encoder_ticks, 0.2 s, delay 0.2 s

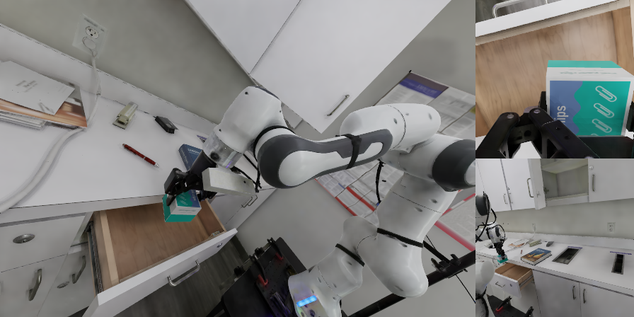R joints 33 20 11 -115 -7 135 62, 437 416 59, 0 0 -100, 27 96 0, 71. Camera 243 687 356, 46 -84 -29, -59 -53 60
2420,2277,2177,737,1969,3585,2758,71

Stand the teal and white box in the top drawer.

2425,2319,2169,734,1956,3628,2768,31
